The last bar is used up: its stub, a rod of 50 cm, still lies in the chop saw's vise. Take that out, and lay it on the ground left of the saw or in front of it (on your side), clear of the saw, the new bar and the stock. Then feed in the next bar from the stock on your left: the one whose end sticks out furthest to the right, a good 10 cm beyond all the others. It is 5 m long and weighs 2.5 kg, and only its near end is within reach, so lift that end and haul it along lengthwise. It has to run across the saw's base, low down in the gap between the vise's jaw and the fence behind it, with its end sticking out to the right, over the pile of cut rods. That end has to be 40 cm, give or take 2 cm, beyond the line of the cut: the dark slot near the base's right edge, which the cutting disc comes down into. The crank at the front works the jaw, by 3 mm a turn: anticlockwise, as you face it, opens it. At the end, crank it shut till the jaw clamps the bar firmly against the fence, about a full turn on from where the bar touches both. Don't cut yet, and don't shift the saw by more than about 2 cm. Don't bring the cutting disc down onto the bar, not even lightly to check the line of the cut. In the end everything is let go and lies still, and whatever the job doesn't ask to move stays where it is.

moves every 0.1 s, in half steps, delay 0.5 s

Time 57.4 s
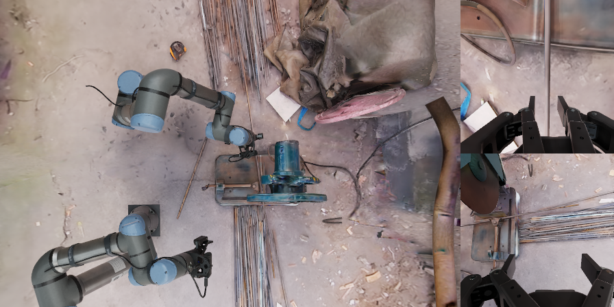C588 R467867157545589498497500400087 L511969276524597503404525487032

L375460441484498463500
L377462437482494466500
L382468428471482469500
L387470421461474470500
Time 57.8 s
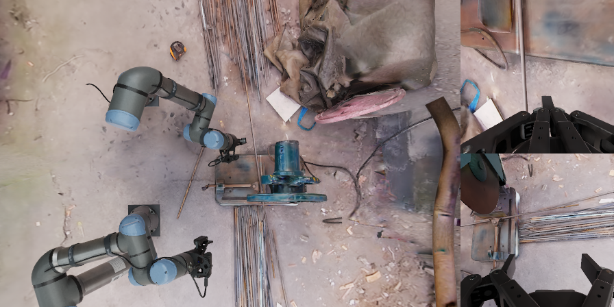C588 R467867157545589498497500400087 L493959269540592499409539488000

L409484423450464479500
L428492427446460484500
L449500433443458492500
L453498433441458490500
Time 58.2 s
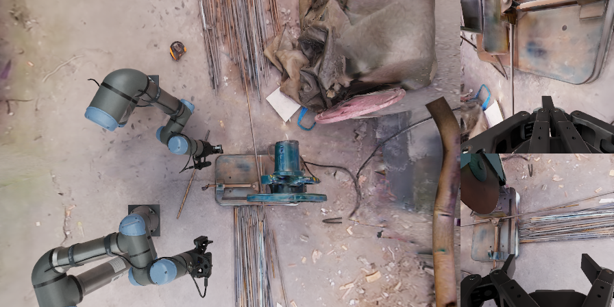C588 R467867157545589498497500400087 L471952258559580492420557481000

L457500434441458492500
L457500432441458492500
L457500434441458492500
L457500436441458492500
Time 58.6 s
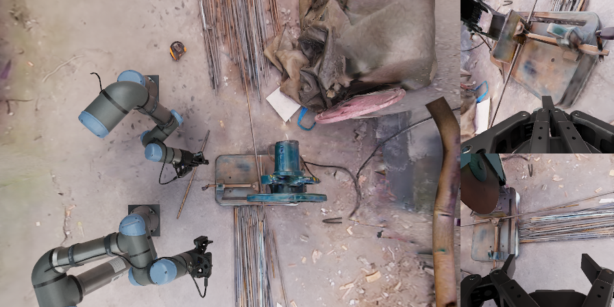C588 R467867157545589498497500400087 L455950245572568484436556448000

L462500444449462493500
L467500449455468495500
L476500466472478497500
L483500476480486498500
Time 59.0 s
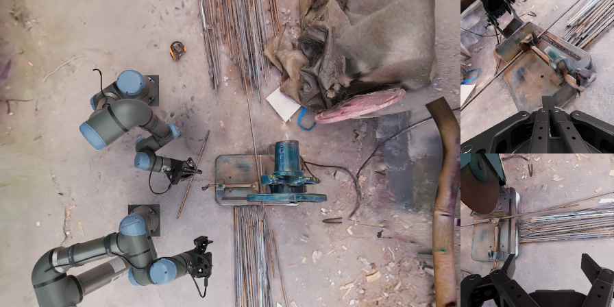C588 R467867157545589498497500400087 L447950233580557481457533416000

L493498489492494499500
L497498492
hold
hold
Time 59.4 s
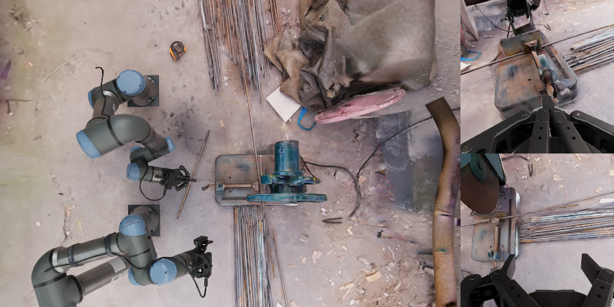C588 R467867157545589498497500400087 L440950223586549484478506403000

hold
L508502499
L514506499
L530514501
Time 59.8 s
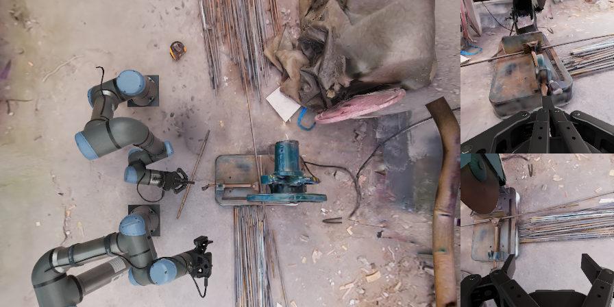C588 R467867157545589498497500400087 L439950221587547485483501401000

L542520500
L550524501
L550524499
L538518500
L530514499
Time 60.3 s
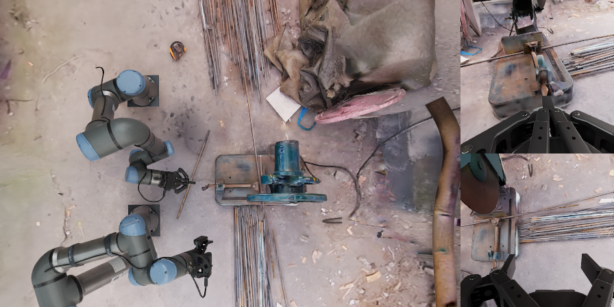C588 R467867157545589498497500400087 L440951221587547485483500401000

L514504495
L507496491
L500488480
L501482470
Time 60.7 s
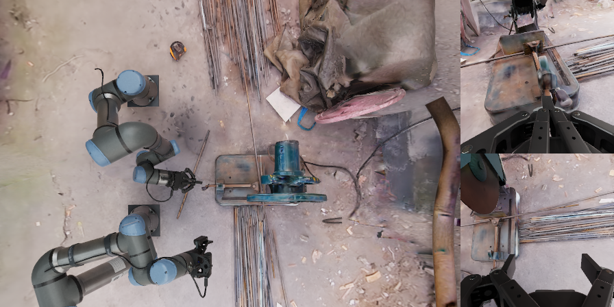C588 R467867157545589498497500400087 L449955221587547485483500401000

L501488452
L500494444
L499518434
L499536434
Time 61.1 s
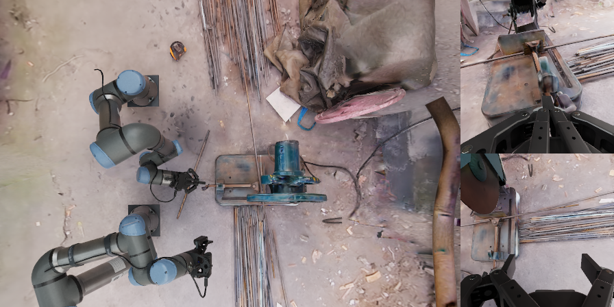C588 R467867157545589498497500400087 L451956221587547485483501401000

L499560438
L501568448
L499578470
L499578490
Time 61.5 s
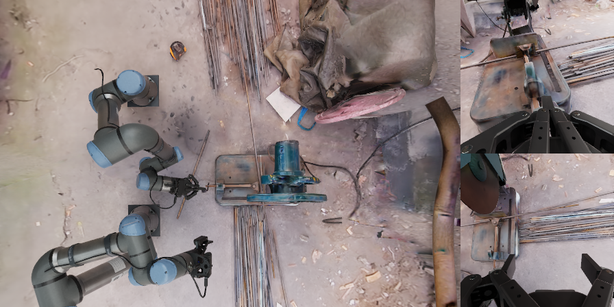C588 R467867157545589498497500400087 L452954212587547485483500401000

L498582520
L502580536
L502578558
L501572568
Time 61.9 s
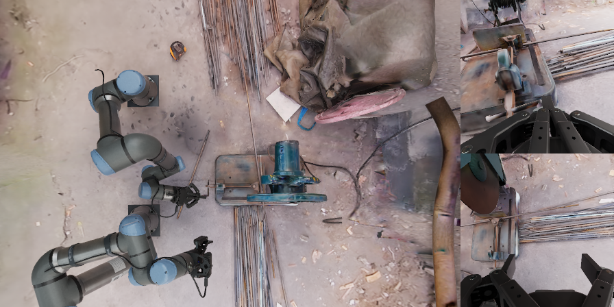C588 R467867157545589498497500400087 L452964202587547485483500401000

L500548576
L500524578
L500490576
L502470576
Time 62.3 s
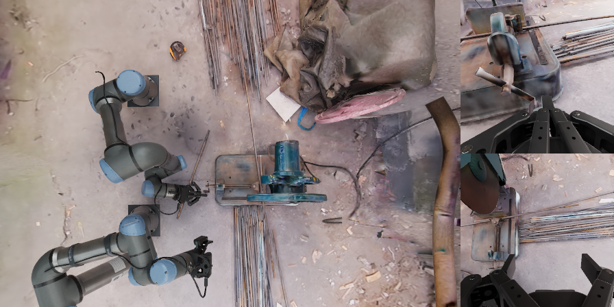C588 R467867157545589498497500400087 L452978205587547485483500402000

L503444564
L504430556
L501420530
L501418514
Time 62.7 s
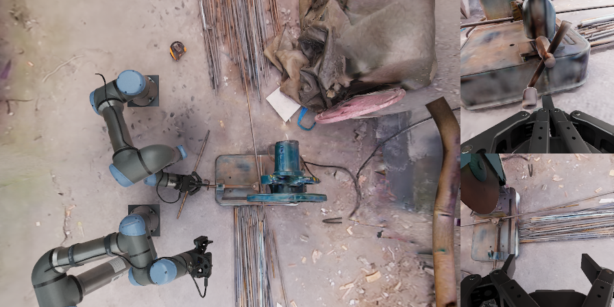C588 R467867157545589498497500400087 L452986218587547485483500402000

L502418484
L500416466
L502418443
L501422434
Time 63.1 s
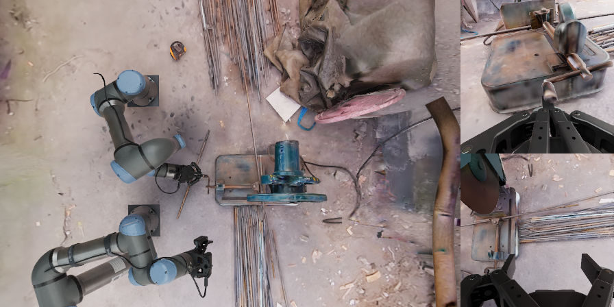C588 R467867157545589498497500400087 L452977229587547485483501402001

L502446423
L500468422
L500504422
L498526426
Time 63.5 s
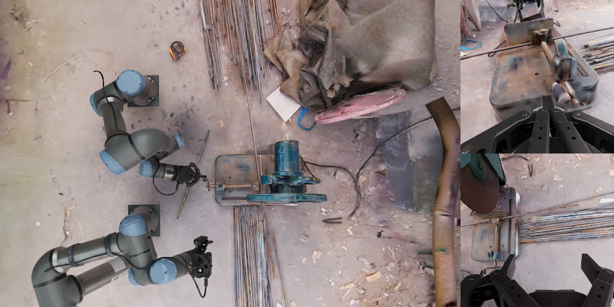C588 R467867157545589498497500400087 L452963227587547485483501401000

L499554434
L498566442
L500578464
L500582482
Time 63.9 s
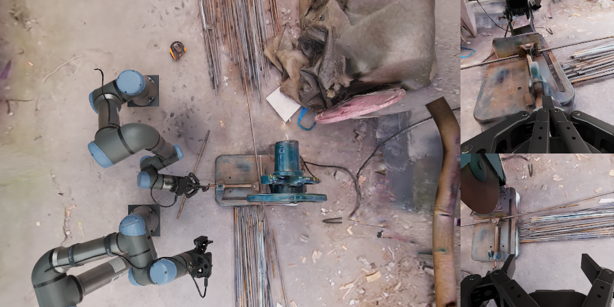C588 R467867157545589498497500400087 L452954214587547485483501401000

L499584512
L499582530
L500578554
L501578566
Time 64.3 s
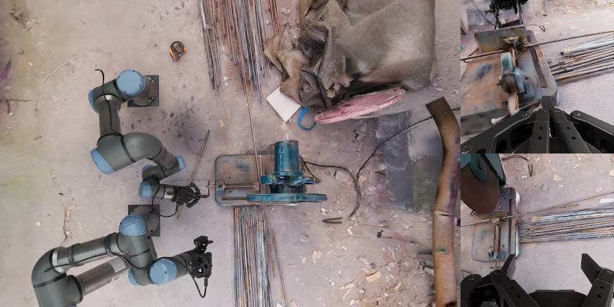C588 R467867157545589498497500400087 L452963202587547485483500401000

L500556576
L502536578
L502498578
L502480576
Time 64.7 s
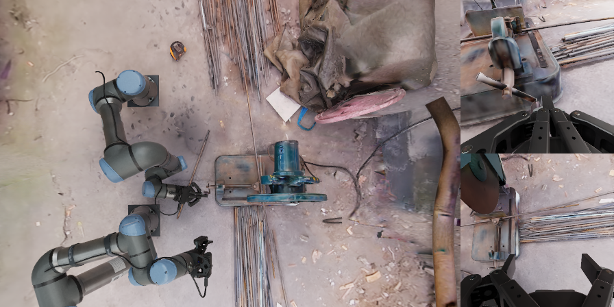C588 R467867157545589498497500400087 L452977204587546484483500402000

L501448570
L502434560
L502420538
L502418520
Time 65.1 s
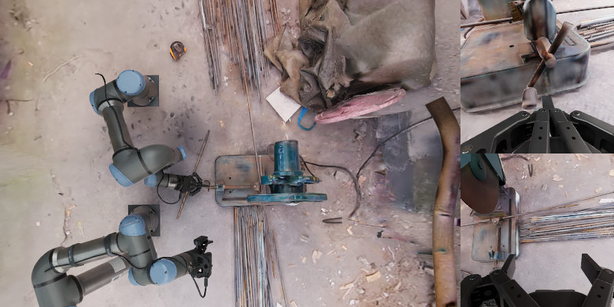C588 R467867157545589498497500400087 L452986217587547485482500402000

L503416490
L503416472
L501418448
L499422436
